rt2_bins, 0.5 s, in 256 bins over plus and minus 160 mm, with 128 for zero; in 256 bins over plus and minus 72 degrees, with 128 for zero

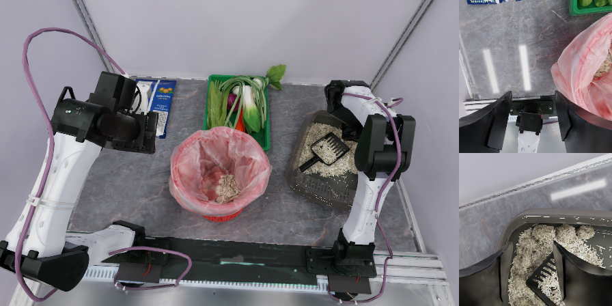R 413 -408 114, -2 -83 -55, -97 16 -20, 58. L 207 267 276, 52 -3 -86, -8 -100 -1, 62. Camera -150 32 848, 52 1 -85, 5 -100 2

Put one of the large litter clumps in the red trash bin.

0 123 115 80 128 129 129 76 128 128 128 128 128 128 59
